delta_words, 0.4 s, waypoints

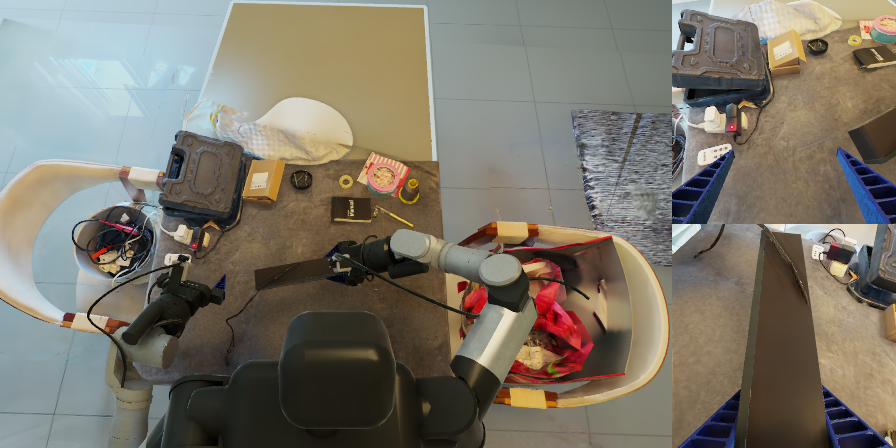R -25 1184 336, -79 61 -3, -19 -21 96, 56. L -345 1090 300, 21 60 77, 96 1 -27, 103. Camera 1312, 0 93 37, 100 0 0

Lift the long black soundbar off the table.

R right 7 up 93 away 21 tipaway 24 ccw 8 tipleft 6 close 41
